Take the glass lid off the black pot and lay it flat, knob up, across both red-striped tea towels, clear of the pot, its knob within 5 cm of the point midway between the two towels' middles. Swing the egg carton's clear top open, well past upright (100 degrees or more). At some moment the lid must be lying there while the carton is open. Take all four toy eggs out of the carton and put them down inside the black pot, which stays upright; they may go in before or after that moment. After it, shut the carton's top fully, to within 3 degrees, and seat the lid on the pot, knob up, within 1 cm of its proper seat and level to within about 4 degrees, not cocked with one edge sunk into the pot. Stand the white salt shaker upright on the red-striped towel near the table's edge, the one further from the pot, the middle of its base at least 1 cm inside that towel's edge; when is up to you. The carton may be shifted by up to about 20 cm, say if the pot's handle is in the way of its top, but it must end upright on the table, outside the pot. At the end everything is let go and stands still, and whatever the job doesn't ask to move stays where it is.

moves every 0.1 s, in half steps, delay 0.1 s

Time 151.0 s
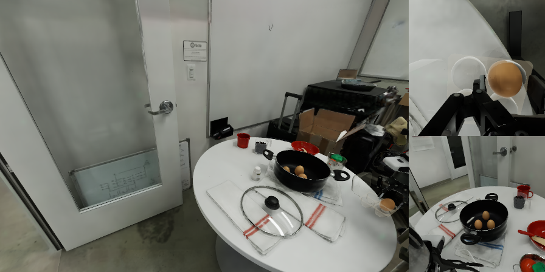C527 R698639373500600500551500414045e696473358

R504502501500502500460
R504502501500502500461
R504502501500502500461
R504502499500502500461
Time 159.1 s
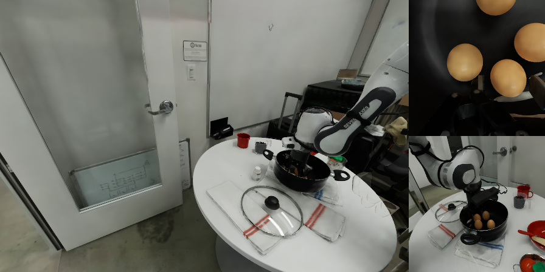C527 R613639411500600500551500414054e664487357

R504494497
R504496497
R503496495
R503498495
R503498495
R503498495
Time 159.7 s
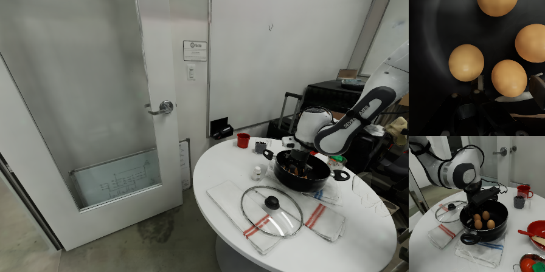C527 R613638411500600500551500414054e664486357

R503498495
R501498496
R501500496
hold
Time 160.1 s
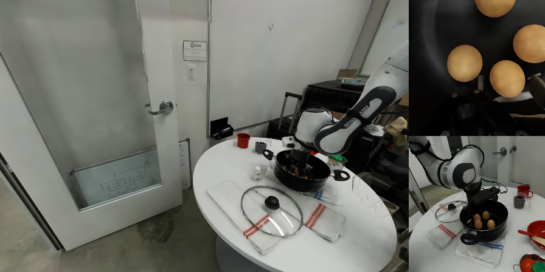C527 R614638411501600500551500414054e664486357

hold
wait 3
R498478500
R498456500496502501500
R500414500493502497500
